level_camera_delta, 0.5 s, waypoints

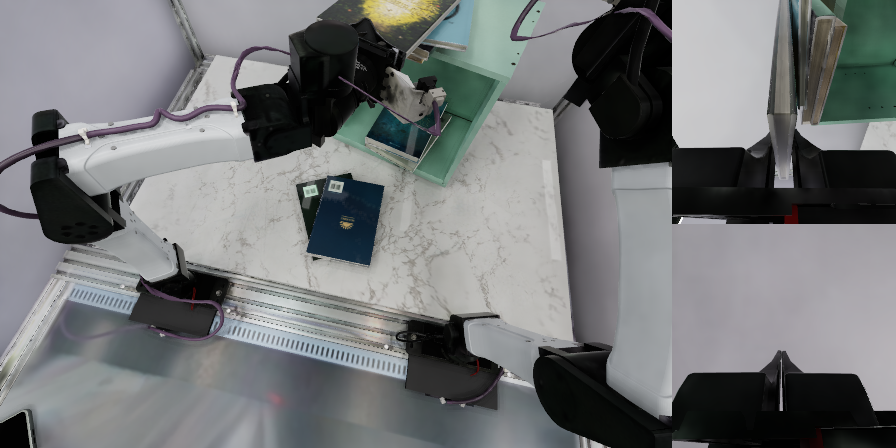R 390 165 316, 78 0 62, 2 -100 -2, 0. L 51 308 467, 53 6 85, -5 100 -4, 14. Camera 717, 0 91 42, 100 0 0

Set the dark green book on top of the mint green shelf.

R500500500500500500501 L519508501503510494527
